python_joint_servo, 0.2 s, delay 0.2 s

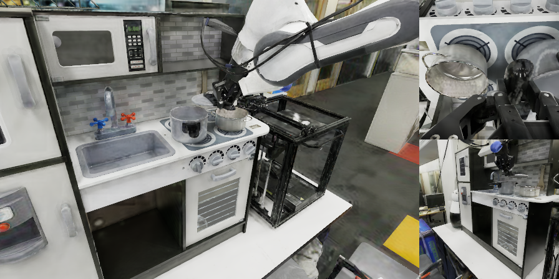R joints 14 -10 -9 -124 -15 141 24, 611 32 654, 47 -9 -88, 19 98 0, 28. Camera 115 531 916, 65 -58 -48, -65 -76 4
arm.servo_j([0.243, -0.175, -0.150, -2.167, -0.257, 2.462, 0.419])
arm.gripper.move(0.028)

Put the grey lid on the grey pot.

arm.servo_j([0.295, -0.124, -0.088, -2.111, -0.271, 2.430, 0.495])
arm.gripper.move(0.000)
